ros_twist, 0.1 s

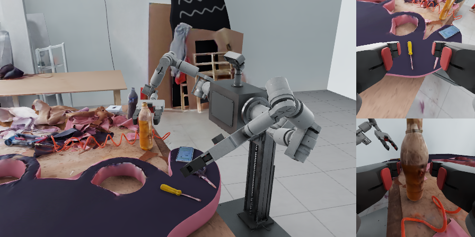R 546 -245 170, 44 89 -10, 90 -44 -3, 106. L 552 474 237, 32 -66 -68, -90 -44 0, 106. Base. Head 0 35. Camera 1029 1464 831, -35 -87 -34, -93 38 0

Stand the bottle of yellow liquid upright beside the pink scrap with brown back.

right_twist: {linear: {x: -0.015, y: -0.029, z: 0.015}, angular: {x: 0.05, y: -0.01, z: 0.00}}
right_gripper: {position: 0.106}
left_twist: {linear: {x: 0.000, y: 0.000, z: 0.000}, angular: {x: 0.00, y: 0.00, z: 0.00}}
left_gripper: {position: 0.106}
cmd_vel: {linear: {x: 0.000, y: 0.000}, angular: {z: 0.00}}
head: {pan: 0.00, tilt: 0.00}
